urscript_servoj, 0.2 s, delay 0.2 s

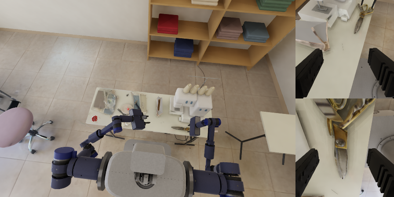R joints -90 74 96 -121 29 116 102, 381 -341 77, 7 17 -98, -100 6 -6, 48. L joints 63 86 -40 -115 -33 76 4, 372 24 231, 26 -73 -63, -94 -34 0, 46. Camera 19 9 1312, 44 3 -90, 11 -99 2
servoj([-1.5777, 1.2951, 1.6727, -2.1142, 0.5101, 2.0204, 1.7745]) # right
rq_move(104) # right
servoj([1.1081, 1.4924, -0.6966, -2.0147, -0.5829, 1.3261, 0.0777]) # left
rq_move(112) # left

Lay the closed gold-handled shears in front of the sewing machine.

servoj([-1.5748, 1.2826, 1.6696, -2.1143, 0.5230, 2.0203, 1.7894]) # right
rq_move(105) # right
servoj([1.1062, 1.4949, -0.6955, -2.0124, -0.5825, 1.3370, 0.0683]) # left
